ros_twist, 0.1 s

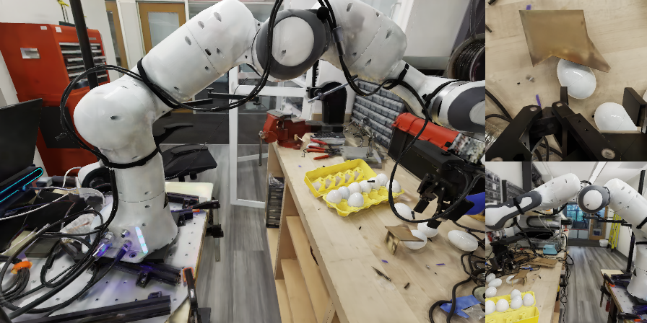R 711 -16 85, -23 0 -97, 18 98 -4, 60. Camera 220 -484 467, 3 90 -44, 100 -3 2

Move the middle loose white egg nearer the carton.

twist: {linear: {x: -0.001, y: -0.007, z: -0.020}, angular: {x: -0.07, y: -0.02, z: -0.12}}
gripper: {position: 0.059}
